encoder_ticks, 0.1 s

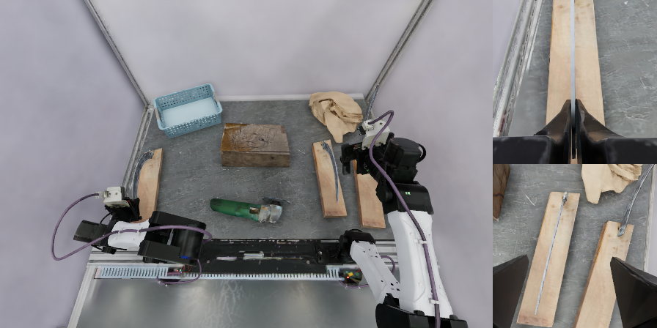R joints -6 43 50 -35 -8 -17, 262 -313 248, 88 7 -47, 17 -97 19, 86. L joints 82 52 16 -20 68 54, 171 446 92, 95 7 -31, 8 -100 0, 2. Camera -113 13 855, 49 3 -87, 1 -100 -3
1980,2541,2616,1648,1954,1856,86,2980,2635,2228,1817,2819,2663,2

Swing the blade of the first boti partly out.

1980,2541,2616,1648,1954,1856,86,2842,2598,2388,1676,2624,2550,0
